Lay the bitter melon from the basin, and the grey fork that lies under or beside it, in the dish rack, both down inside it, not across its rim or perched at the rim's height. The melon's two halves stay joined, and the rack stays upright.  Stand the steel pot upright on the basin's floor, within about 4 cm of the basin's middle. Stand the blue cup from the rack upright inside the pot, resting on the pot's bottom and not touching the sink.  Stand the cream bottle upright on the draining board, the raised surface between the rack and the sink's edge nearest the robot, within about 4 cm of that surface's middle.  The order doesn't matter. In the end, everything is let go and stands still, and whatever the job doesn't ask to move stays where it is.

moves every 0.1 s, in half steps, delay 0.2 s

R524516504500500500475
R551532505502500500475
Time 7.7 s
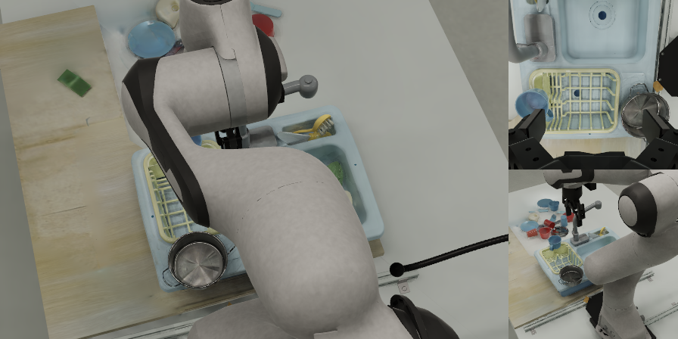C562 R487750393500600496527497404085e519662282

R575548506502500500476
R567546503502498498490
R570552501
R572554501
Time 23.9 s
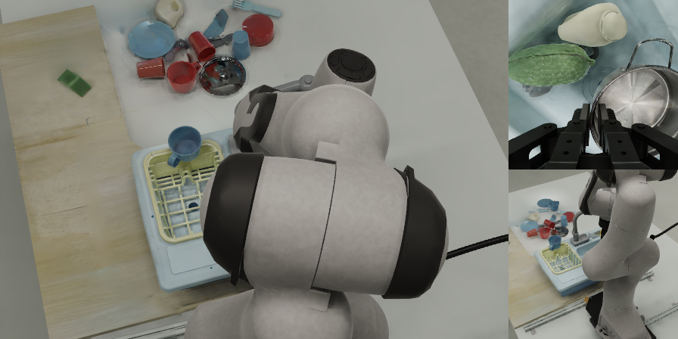C562 R520797400486599495459490409008e515655318

R496494498
R498494498
R498494498
R500494498
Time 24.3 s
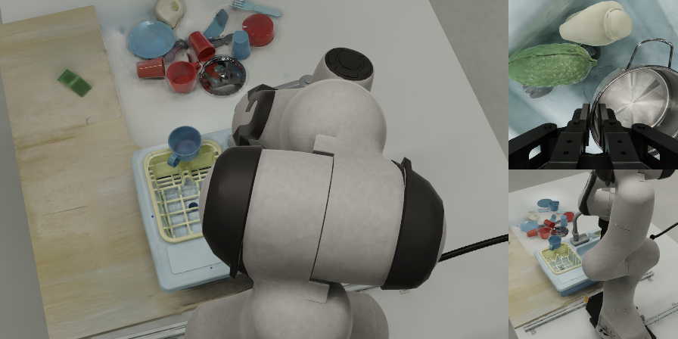C562 R520798400486599495460489409008e515655319

R500494498
R500494498
R500494498
R500496496
R500496496
R499498494
R499500494
R499502492
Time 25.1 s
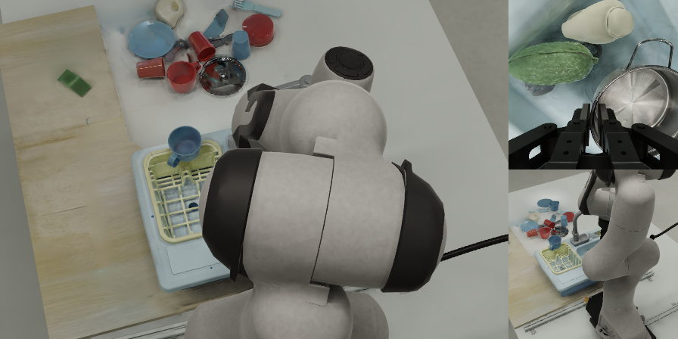C562 R520797401486599496460490409008e515655319

R499502492
R499502494
R502500496
hold
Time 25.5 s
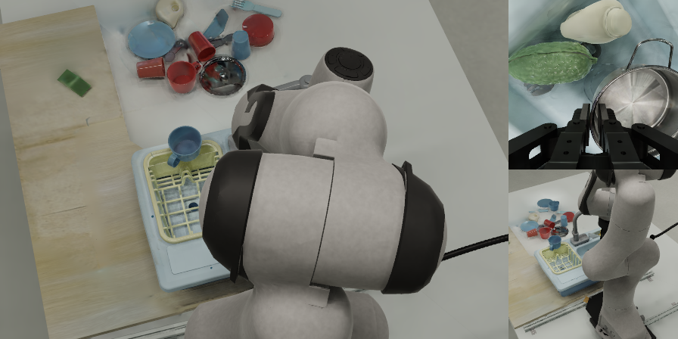C562 R520797400486599495460490409008e515655319

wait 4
R500516498
R500530498
R500540498
R500546502
R499546506
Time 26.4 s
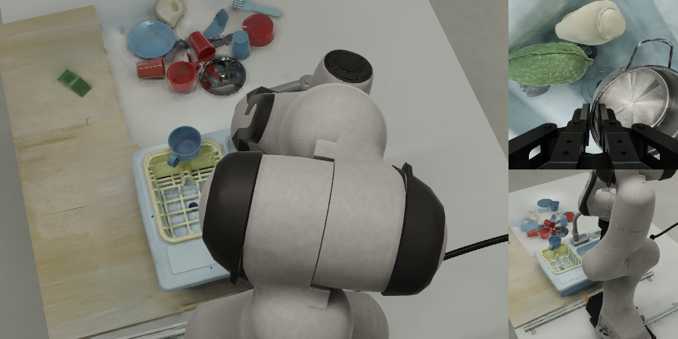C562 R519798399486599495460490409008e515655319

R497546510
R497542512
R499542512
R501534512
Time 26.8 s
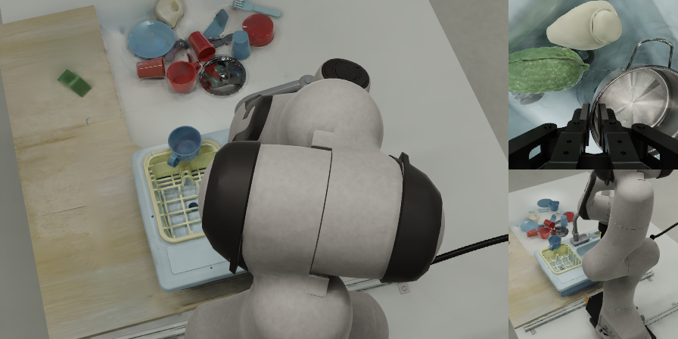C562 R519802398487599495459490409008e514655322

R501532512
R501530512
R501526514
R501524514
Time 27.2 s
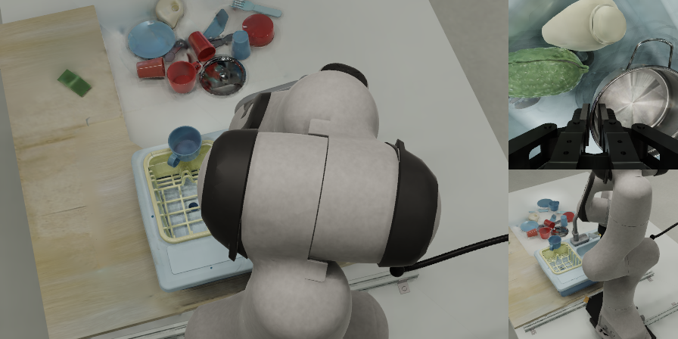C562 R519804398487599495459490409008e514655325

R503522514
R503520514
R503518514
R501518514
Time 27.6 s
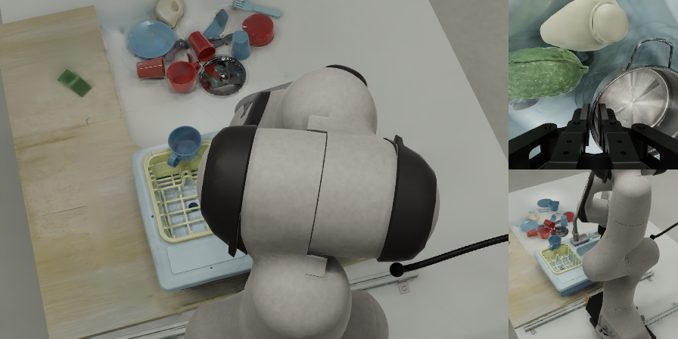C562 R519805398487599495459490409008e514655326

R503518512
R503514510
R503508508
R501502508
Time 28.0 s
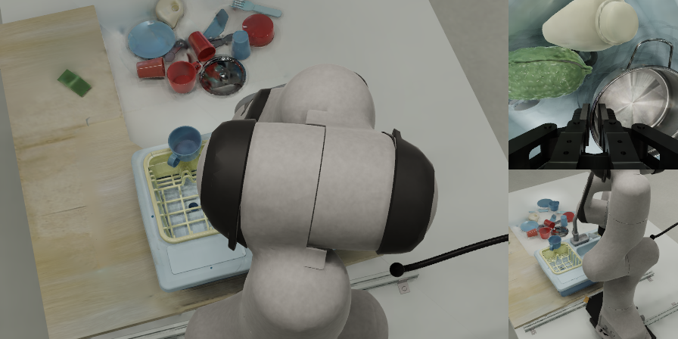C562 R519807399486599495460490409008e514656329

R500498504
hold
R498496496
R498496496
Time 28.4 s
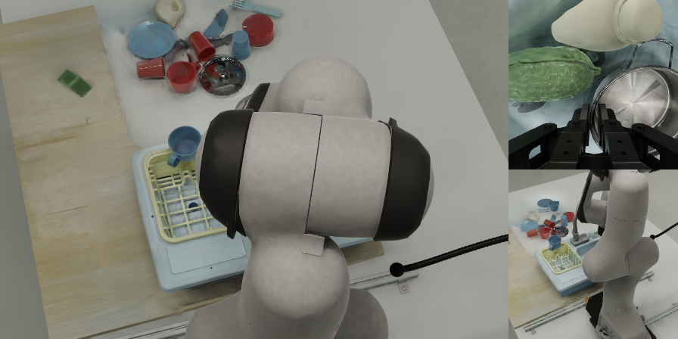C562 R519807400487599495460490409008e513656331

R498496496
R498496496
R498496496
R498496496
R498496496
R498496496
R498496496500500502534
R498496496500500502534
R498496496500500502534
R498496496500500502524
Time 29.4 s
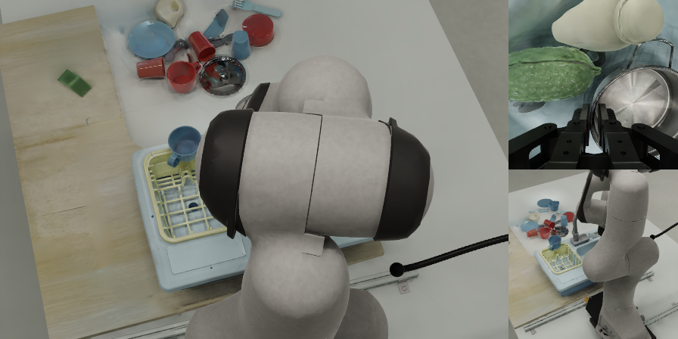C562 R519807400486599495460490409023e513656331

R500498496500500502513
hold
hold
hold
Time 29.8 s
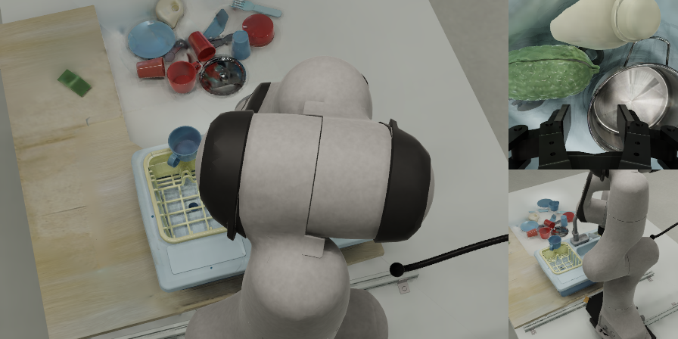C562 R519807400486599495460490409042e513656331

hold
hold
hold
hold
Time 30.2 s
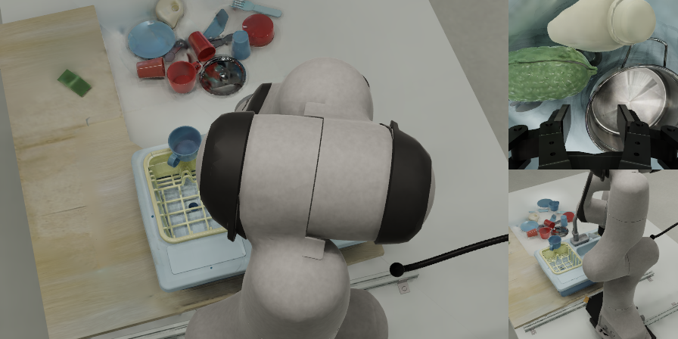C562 R519807399485599495460489409042e514656328

hold
R500460502
R500420500
R515394492503494490500
R531378487506490481500
R559386470507486473500
R577404450507484467500
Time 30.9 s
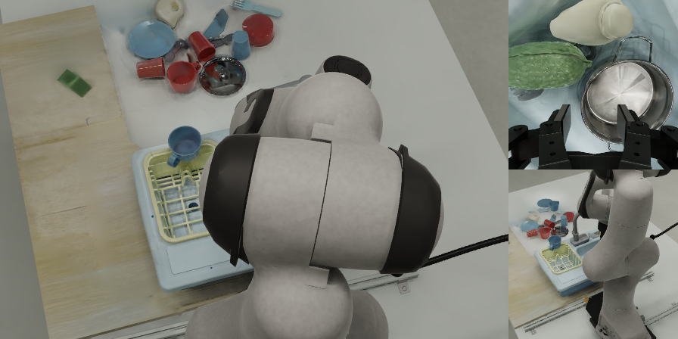C562 R520797399487599494464490407042e514655317

R573434448505488469500
R558460458504492476500
R541478472502494480500
R532488481500496482500
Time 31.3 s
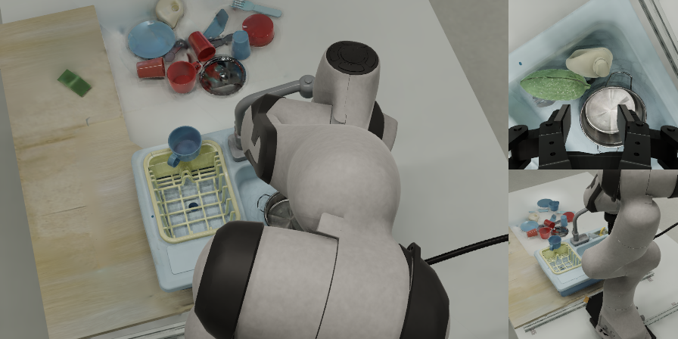C562 R530784393498600497470496405042e513656298

R529492487498496484500
R529492489498496484500
R529490491498496484500
R529488491499496486500
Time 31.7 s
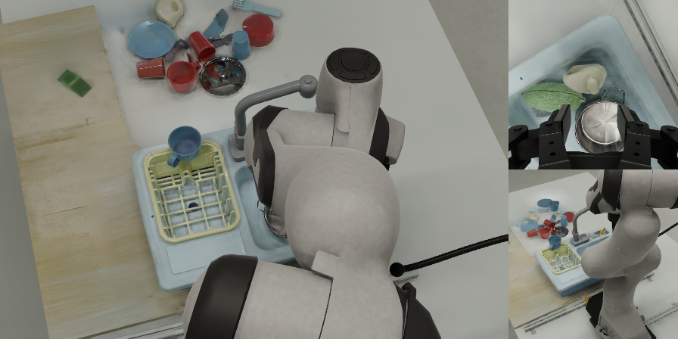C562 R532782390502600497473498404042e512658292

R527488491501496486500
R523490494501498488500
R517494494499498488500
R516496494499498490500
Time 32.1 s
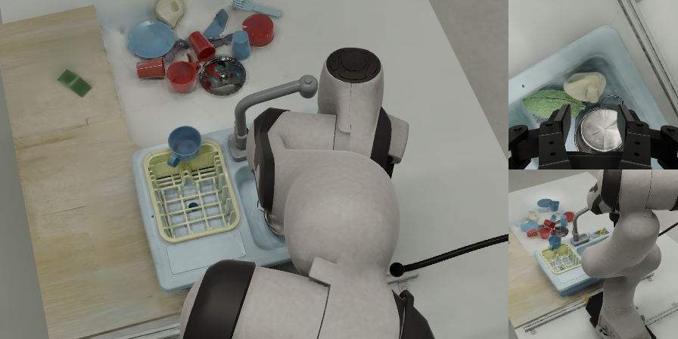C562 R535781390505600498473499404042e511658291

R514496497499498490500
R514496497499498490500
R512496497499500492500
R506498499
